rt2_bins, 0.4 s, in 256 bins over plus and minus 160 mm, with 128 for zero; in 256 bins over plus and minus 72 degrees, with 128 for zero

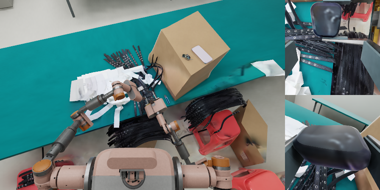R 558 -97 292, 94 33 -12, 35 -85 39, 54. L 532 -38 354, 23 -50 -83, -91 -41 0, 64. Camera -37 -23 1419, 47 -2 -88, -1 -100 2

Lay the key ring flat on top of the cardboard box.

0 169 60 161 142 134 116 209 127 130 130 128 128 128 53
